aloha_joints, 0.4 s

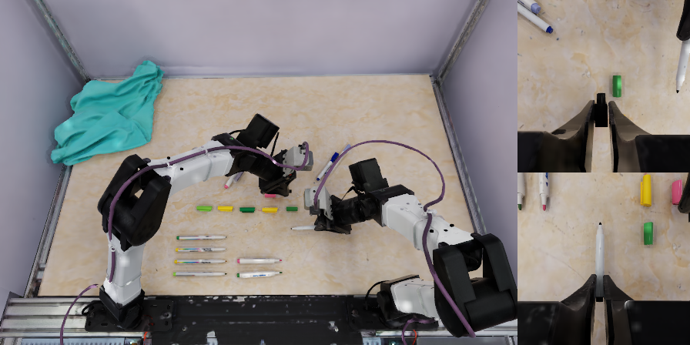R joints 15 72 33 -29 -46 -67, 201 -145 63, 4 77 -64, 100 -1 5, 9. L joints -42 117 84 -25 34 37, 299 -72 72, -6 -71 -70, -100 1 7, 12. Camera -156 -26 969, 49 2 -87, 0 -100 -3
[-0.731, 2.034, 1.466, -0.443, 0.591, 0.643, 0.14, 0.269, 1.263, 0.576, -0.505, -0.806, -1.165, 0.10]

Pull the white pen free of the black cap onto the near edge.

[-0.743, 2.176, 1.497, -0.312, 0.534, 0.655, 0.00, 0.261, 1.371, 0.507, -0.416, -0.811, -1.175, 0.00]
